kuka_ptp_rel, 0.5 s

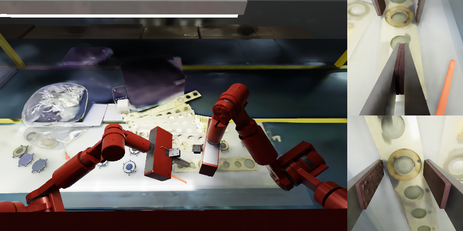R joints 146 -98 -125 -82 32 130 -25, 367 -122 22, 0 0 -100, 97 -26 0, 47. L joints -107 -97 149 -103 -32 76 26, 365 -53 19, -2 -72 -70, -100 3 0, 0. Torso joints 589. Base. Head 0 50. Camera 112 0 617, 64 -1 -77, -1 -100 0

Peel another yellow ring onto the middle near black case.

R: PTP_REL {A1 -0.36, A2 0.14, A3 -0.42, A4 0.34, A5 0.00, A6 -0.93, A7 -0.17}
